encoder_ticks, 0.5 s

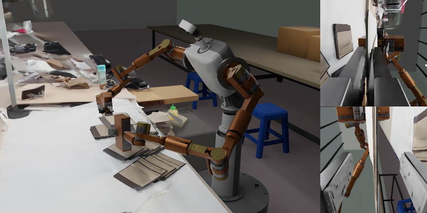R joints -16 50 39 -81 149 47 -7, 732 -62 215, -5 100 -5, 0 -5 -100, 34. L joints 8 47 -40 -86 -135 32 -13, 766 139 227, 17 -98 -12, -2 -13 99, 1. Base. Head -8 57. Camera 1058 1574 862, -33 -88 -34, -94 35 0
1870,2613,2491,1126,3743,2579,1969,34,2139,2585,1598,1064,513,2412,1906,1,0,0,2048,1962,2699

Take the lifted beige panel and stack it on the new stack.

1859,2632,2525,1127,3694,2583,2004,22,2139,2585,1598,1064,513,2412,1906,0,0,0,2048,1961,2699
